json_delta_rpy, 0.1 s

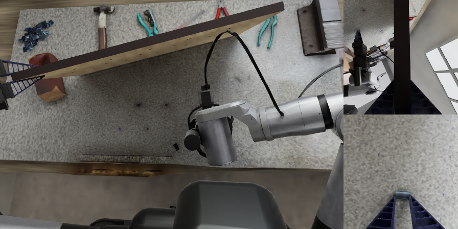R 333 -5 18, 35 6 -93, 15 -99 0, 23. L 377 385 346, 43 -77 -47, 88 23 42, 18. Camera 151 6 863, 24 13 -96, 4 -99 -12

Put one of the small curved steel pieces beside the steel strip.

{"right": {"position": {"x": 0.1, "y": 0.3, "z": 6.3}, "grip": 0.00}, "left": {"grip": 0.00}}
